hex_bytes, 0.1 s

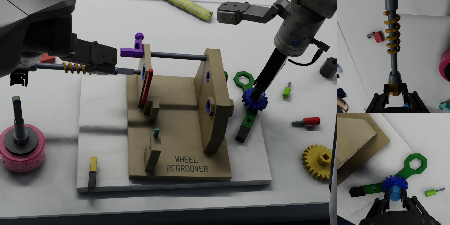R 313 687 561, -1 100 0, 54 1 84, 21. L -134 622 506, -21 85 48, 6 50 -86, 24. Camera 750, 16 81 57, 98 -19 0

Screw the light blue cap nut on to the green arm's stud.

8008008008008007ECFFF800800800800800800FFF
